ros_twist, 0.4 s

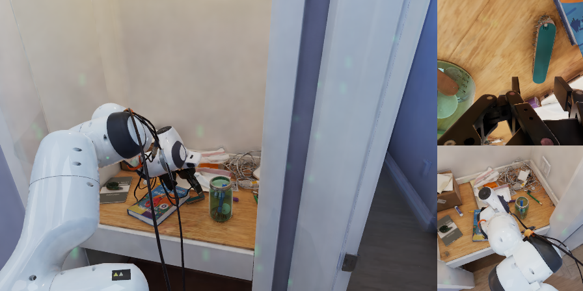R 692 309 55, 33 -19 -92, 46 89 -2, 44. Camera -78 -345 761, 74 52 -43, 58 -82 0

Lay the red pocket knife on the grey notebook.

twist: {linear: {x: 0.014, y: -0.009, z: -0.041}, angular: {x: 0.01, y: 0.00, z: -0.01}}
gripper: {position: 0.044}
